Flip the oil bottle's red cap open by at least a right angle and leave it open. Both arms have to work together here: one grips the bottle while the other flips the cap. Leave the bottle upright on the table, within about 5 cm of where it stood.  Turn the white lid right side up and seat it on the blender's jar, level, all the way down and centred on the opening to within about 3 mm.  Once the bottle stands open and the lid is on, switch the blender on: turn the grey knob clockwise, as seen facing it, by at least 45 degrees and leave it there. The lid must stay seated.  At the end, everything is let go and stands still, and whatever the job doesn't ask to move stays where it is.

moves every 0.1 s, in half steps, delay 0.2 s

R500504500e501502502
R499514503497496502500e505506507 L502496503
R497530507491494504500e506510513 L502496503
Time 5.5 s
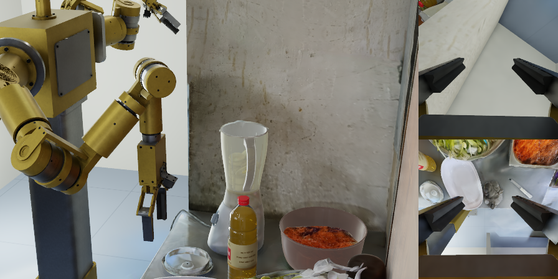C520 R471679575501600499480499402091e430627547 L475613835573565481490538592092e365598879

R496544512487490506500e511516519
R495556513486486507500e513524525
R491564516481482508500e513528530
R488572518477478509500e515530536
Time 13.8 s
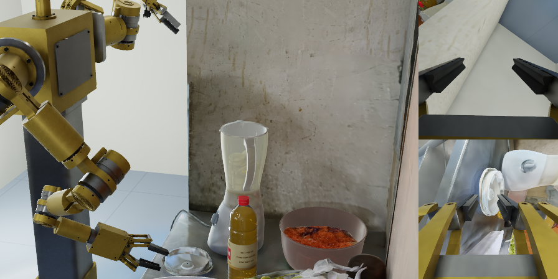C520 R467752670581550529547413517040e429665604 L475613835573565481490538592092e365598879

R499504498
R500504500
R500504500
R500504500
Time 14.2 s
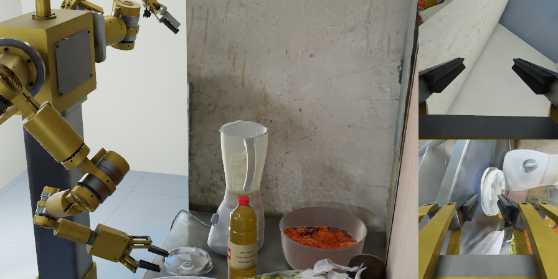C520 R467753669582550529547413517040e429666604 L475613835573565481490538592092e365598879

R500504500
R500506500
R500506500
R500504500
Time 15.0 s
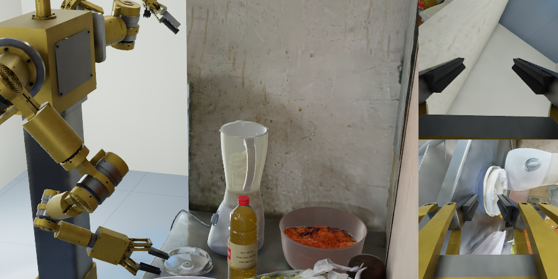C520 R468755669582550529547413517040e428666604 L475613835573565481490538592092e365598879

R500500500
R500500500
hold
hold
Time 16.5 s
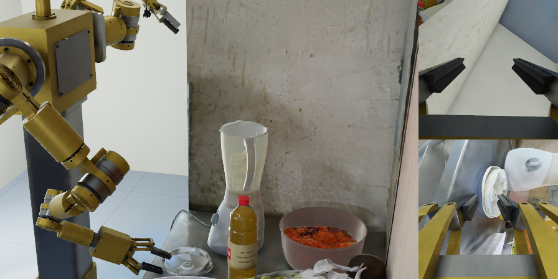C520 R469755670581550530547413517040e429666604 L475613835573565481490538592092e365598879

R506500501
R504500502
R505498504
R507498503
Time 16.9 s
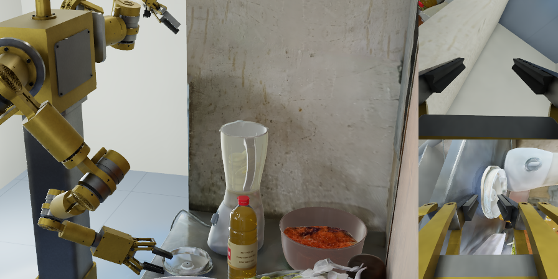C520 R470755670581550530547413517040e429665604 L475613835573565481490538592092e365598879

R506498501
R504498502
R506500501
R506500501
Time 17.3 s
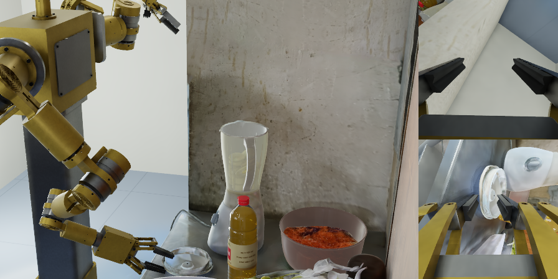C520 R471755671581550530547413516040e430665604 L475613835573565481490538592092e365598879

R504498502
R501498502500500500460
R501498502500500500460e495504493
R501500502500500500474e494504492
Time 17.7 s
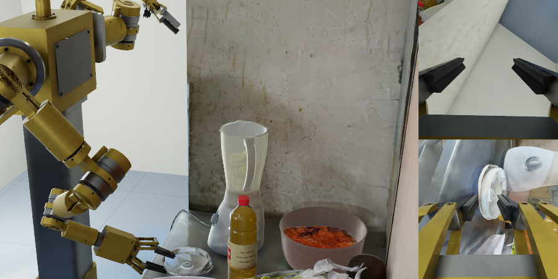C520 R472755671581550530547413517027e430665604 L475613835573565481490538592092e365598879

R501502497500500500478
R500500500500500500478
R500498500500500500478
hold
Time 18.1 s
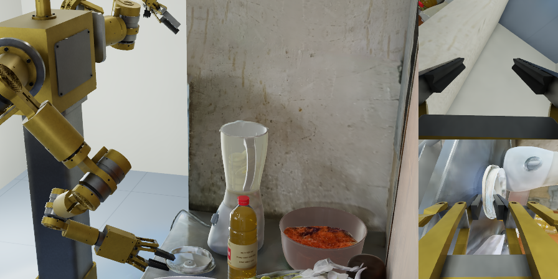C520 R473755671581550529547413517023e430664603 L475613835573565481490538592092e365598879

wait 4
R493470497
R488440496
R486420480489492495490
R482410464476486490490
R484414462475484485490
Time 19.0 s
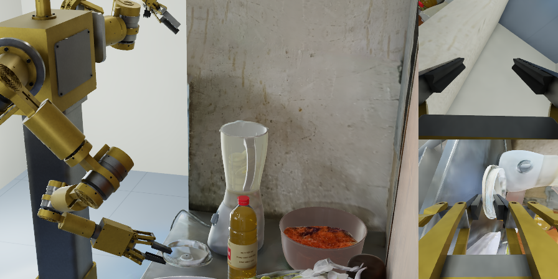C520 R469744669581550530546414521023e433661602 L475613835573565481490538592092e365598879

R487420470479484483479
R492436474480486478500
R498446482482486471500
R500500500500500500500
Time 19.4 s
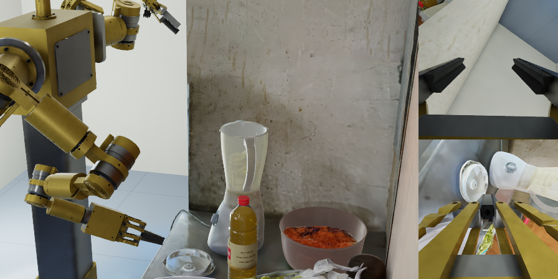C520 R467729662584545529532414540000e438656601 L475613835573565481490538592092e365598879

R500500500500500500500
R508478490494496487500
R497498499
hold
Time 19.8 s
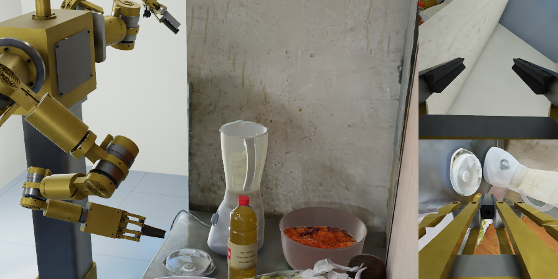C520 R468724660587539530523414545000e438656602 L475613835573565481490538592092e365598879

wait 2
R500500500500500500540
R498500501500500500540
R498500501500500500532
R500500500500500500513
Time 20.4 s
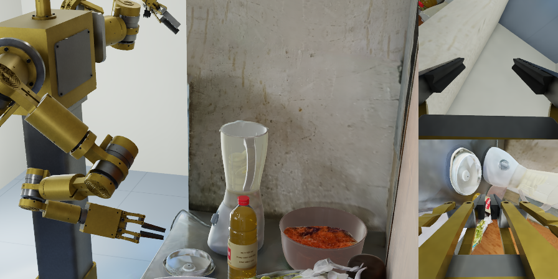C520 R468724660587539531522414546019e438656603 L475613835573565481490538592092e365598879

hold
hold
hold
hold
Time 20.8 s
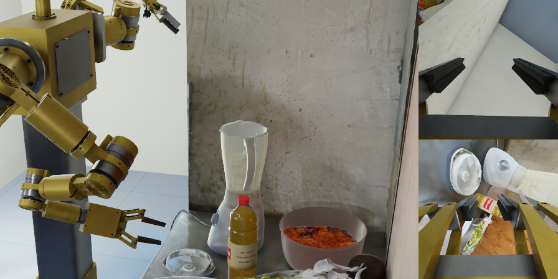C520 R468724660587539531522414545040e437657603 L475613835573565481490538592092e365598879

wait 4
R500516507505502504500e494506499
R501556523516508513500e483518497
R503598532527516522500e471532493
R502620528531520527500e463540492
R500614514525520526500e463536492
R501576502516514516500e474524494
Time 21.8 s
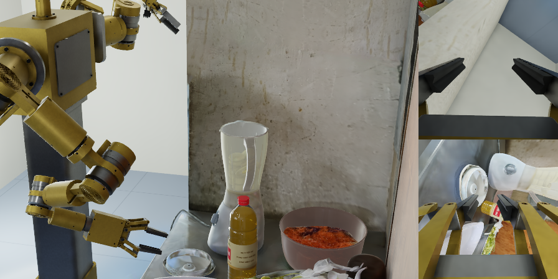C520 R468738666584544531536411529040e434660602 L475613835573565481490538592092e365598879

R501530497506506505500e489510498
R499506498
hold
hold
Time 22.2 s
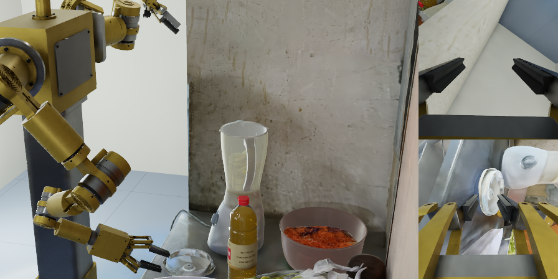C520 R468752667582550529547413517040e429665601 L475613835573565481490538592092e365598879

hold
R500502500
R501504497
R501506497
R502506499
R502504499
R502504499
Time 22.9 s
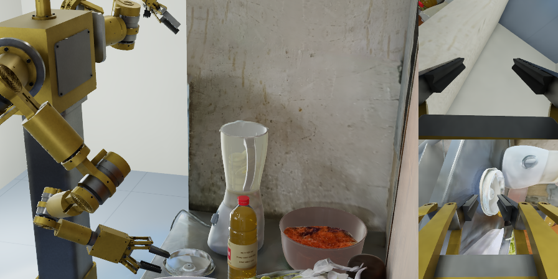C520 R468753667582550529547413517040e429665601 L475613835573565481490538592092e365598879

R501506497
R501506497
R502504499
R502504499
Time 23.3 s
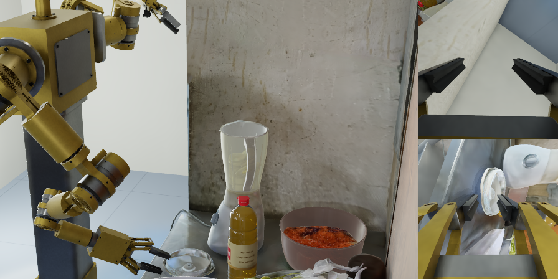C520 R469753667582550529547413516040e429665601 L475613835573565481490538592092e365598879

R499504498
R501506497
R502506499
R500504500
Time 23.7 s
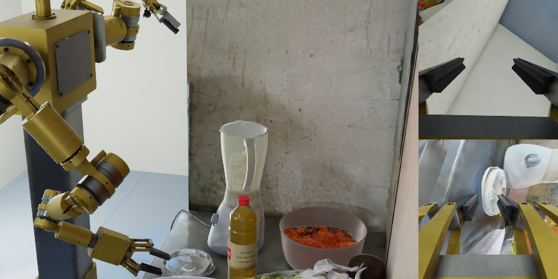C520 R469754666582550529547413516040e429666601 L475613835573565481490538592092e365598879

R500504500
R500506500
R500506500
hold
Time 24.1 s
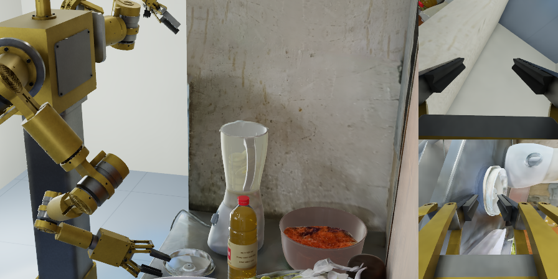C520 R469755666582550529547413516040e428666601 L475613835573565481490538592092e365598879

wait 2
R500498500
R499496498
hold
R500496500
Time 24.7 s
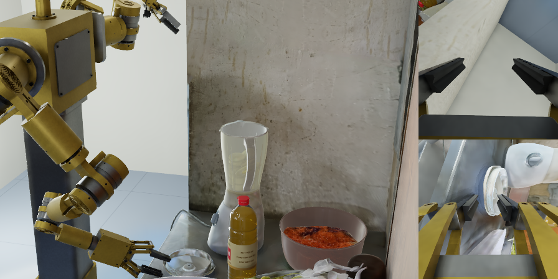C520 R469755666582550529547413516040e428666601 L475613835573565481490538592092e365598879

R500494500
R504496502
R508498502
R508498502
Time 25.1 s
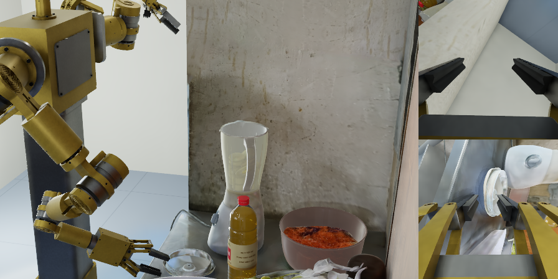C520 R468755667581550529547413516040e428666601 L475613835573565481490538592092e365598879

R508500502
R508500502
R507498503
R507498503
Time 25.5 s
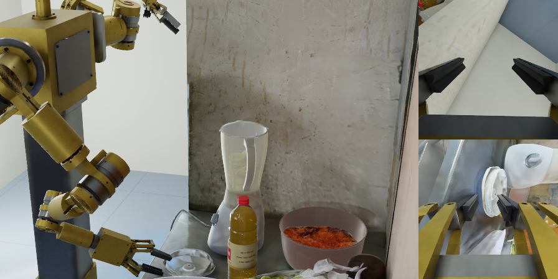C520 R470755667582550529547413516040e429665601 L475613835573565481490538592092e365598879

R507500503
R506500501
R506498501
R506498501
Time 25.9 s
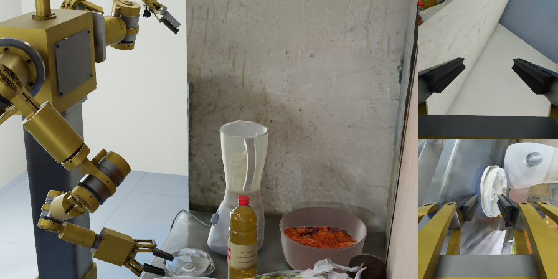C520 R471755667582550529547413516040e429665601 L475613835573565481490538592092e365598879

R506500501
R504500502
R506500501
R506498501
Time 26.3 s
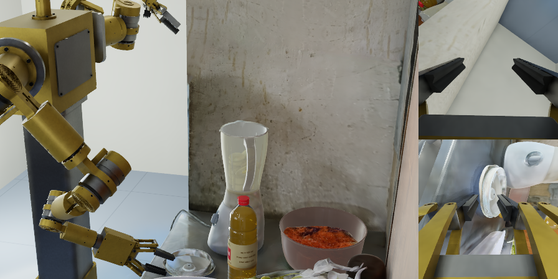C520 R472755667582550529547413516040e430665601 L475613835573565481490538592092e365598879

R506498501
R505500504
R504500502
R503498501500500500460
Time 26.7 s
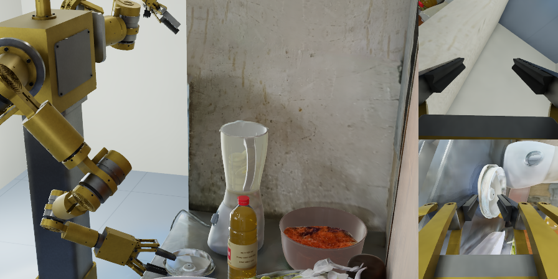C520 R473755668582550529547413516040e430664601 L475613835573565481490538592092e365598879

R502498499500500500460
R500500500500500500474
R500500500500500500478
R502500499500500500478
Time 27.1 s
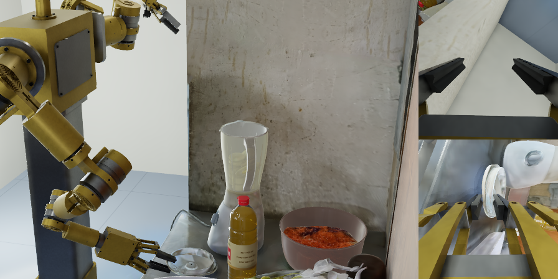C520 R473755668582550529547413516023e431664601 L475613835573565481490538592092e365598879

R500500500500500500478
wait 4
R500490500
R500482500
R496466498
R488454493
R483432478487492495490
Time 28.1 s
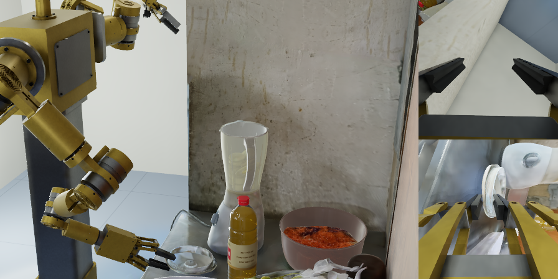C520 R473752668581550529548414516023e432662601 L475613835573565481490538592092e365598879

R480412463474484491490
R483414465477484487490
R490420471478484481490
R491438480480484475490
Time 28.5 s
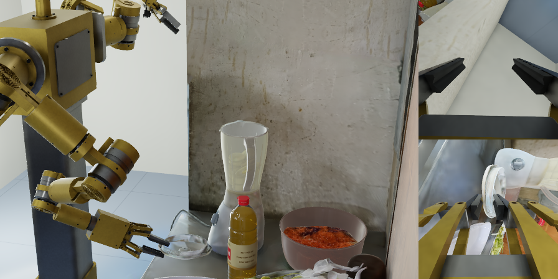C520 R469734661583549528539414533023e437657600 L475613835573565481490538592092e365598879

R495448489484486470490
R493456490484486470490
R493458493485486471490
R494456492484486470490
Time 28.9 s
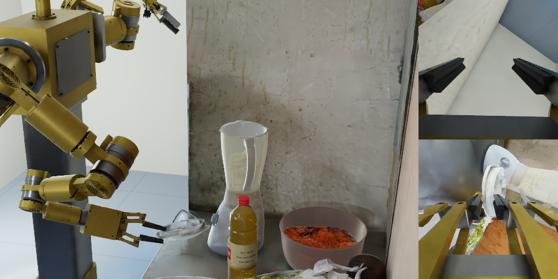C520 R468721657588534532516414549023e438656602 L475613835573565481490538592092e365598879

R495454493483486468490
R498454494481490469490
R499452496481490472490
R501450497481490472490e498504489
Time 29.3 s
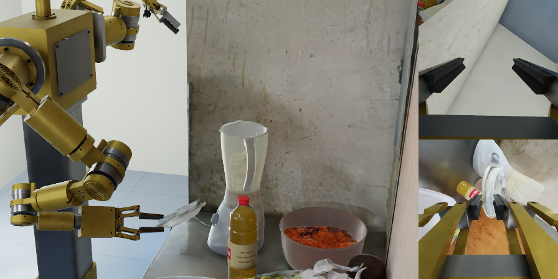C520 R468710655592517536490421561023e436659605 L475613835573565481490538592092e365598879

R502450496481490469490e498504479
R507452488480492470490
R505448494480492470490
R507444500480494470490e508490480
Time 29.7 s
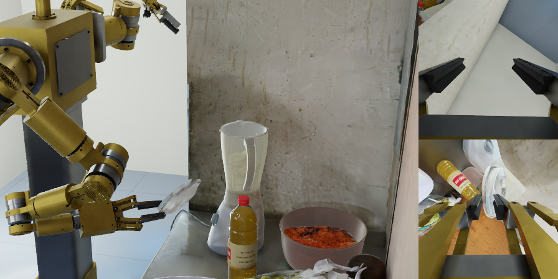C520 R469700654591502542469436571023e436659604 L475613835573565481490538592092e365598879

R511444502477494470490e513484469
R516446491477496470490
R512442497478494471490
R515440504476494473490e525466473
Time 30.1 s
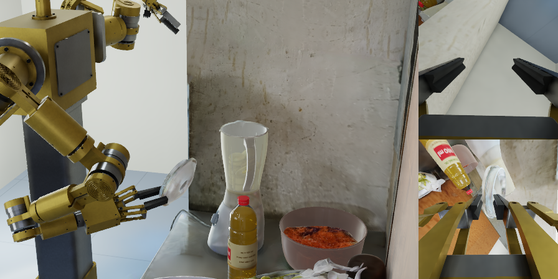C520 R470689654588490546455456577023e438657601 L475613835573565481490538592092e365598879

R520438508475494471490e527458462
R525436497475496471490
R524436503476496473490
R526434509476496473490e529438468
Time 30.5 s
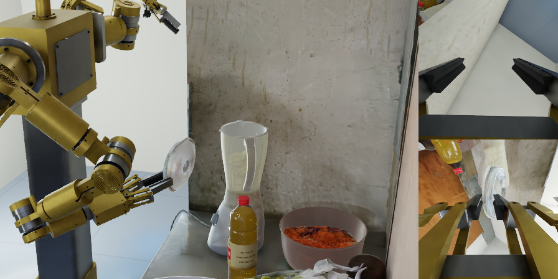C520 R474676655583481553444482581023e443649597 L475613835573565481490538592092e365598879

R525432512474494472490e529430458
R534430503474496472490
R532430512472496473490
R533430516472494473490
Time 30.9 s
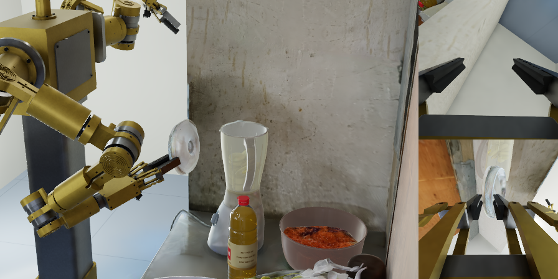C520 R478662657576475560440510579023e450636593 L475613835573565481490538592092e365598879

R532430519473492475490e521396488
R535428520472492473490e516388491
R540426516472492473490
R537428523472492473490
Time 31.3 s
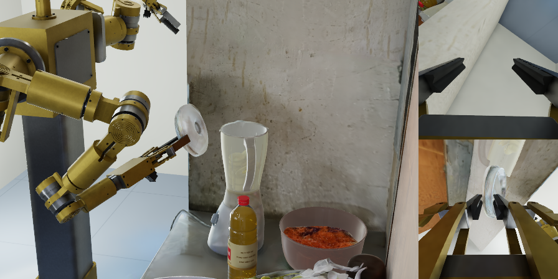C520 R485649661568476569441538571023e455615593 L475613835573565481490538592092e365598879

R536428524472492473490
R520454515484494484490
R505480504497498495490
hold
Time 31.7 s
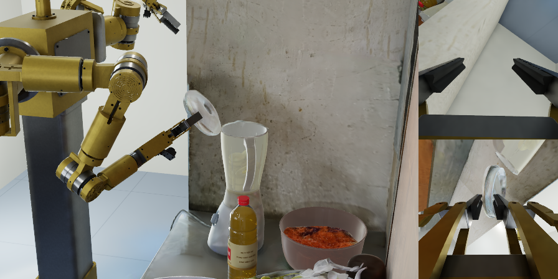C520 R493635665560479578446562557023e456593595 L475613835573565481490538592092e365598879

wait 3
R506506508497500495490e502502506
R519518528485502481490e503506525
R537530554472504466490e504510548
R550536577464506454490e504514565
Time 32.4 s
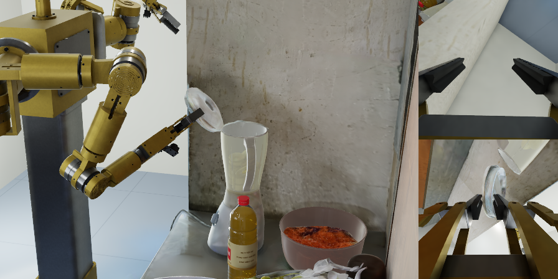C520 R494636667559480578449566555023e456591597 L475613835573565481490538592092e365598879

R559534593461510449490e501518577
R561524604464512447490e496518583
R558512603468510449490e492520581
R548502595473510458490e489516573
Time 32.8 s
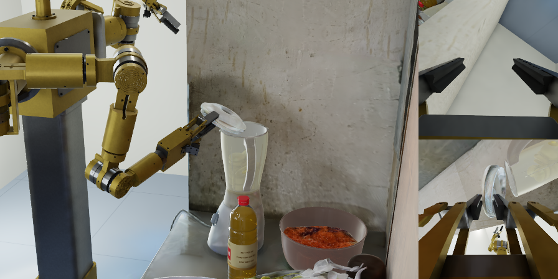C520 R509644685559482579487594532023e456594612 L475613835573565481490538592092e365598879

R533496577480510468490e490512556
R517494549490506482490e492508534
R505496521e497506514
R499500506
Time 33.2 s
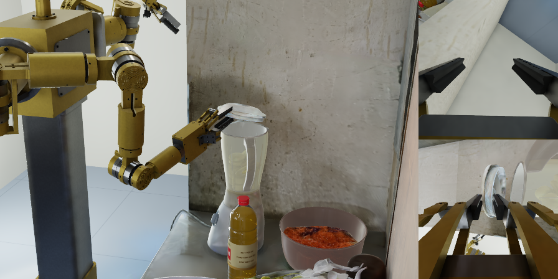C520 R517644700560480578512598516023e454596623 L475613835573565481490538592092e365598879

hold
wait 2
R505510494
R509518489501498497490
R508518487e509526457
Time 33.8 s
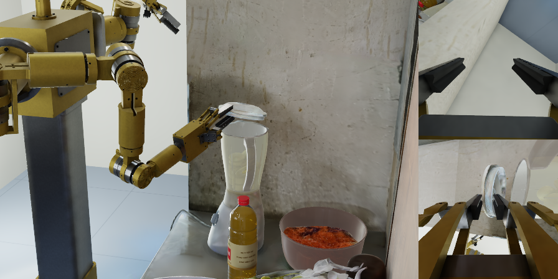C520 R517644701560479578512598516023e454597624 L475613835573565481490538592092e365598879

R504522492e509522453
R509518489
R504518495
R499516498e502518472
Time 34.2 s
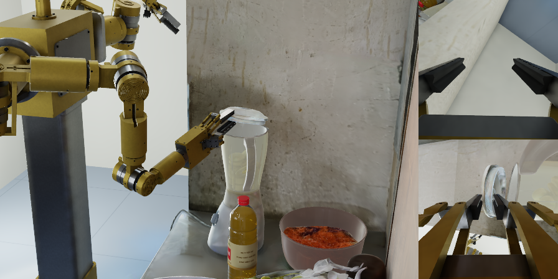C520 R518649699559478578513598517023e456602617 L475613835573565481490538592092e365598879

R499514498e504518463
R508510490
R504510495
R502508499
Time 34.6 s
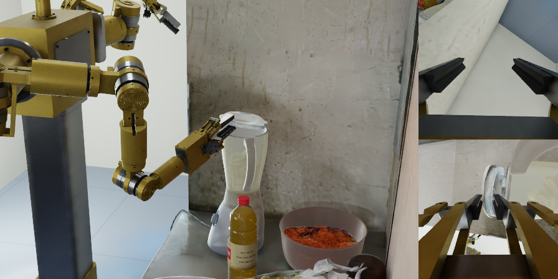C520 R518652699559479578513598517023e456606613 L475613835573565481490538592092e365598879

R500506500e502510474
R500506500e501510470
R506504491
R502502496
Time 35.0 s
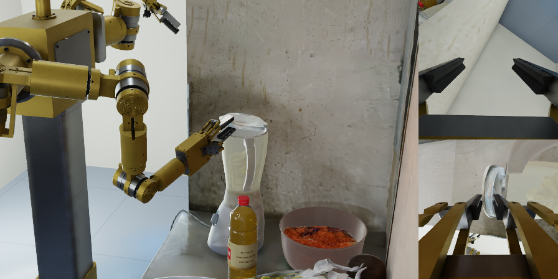C520 R518653699559479578513598517023e456607611 L475613835573565481490538592092e365598879

R501498502488502508514
R502494503478502517510e499402481
R503484505476498519511e491384480
R509482499475500517505
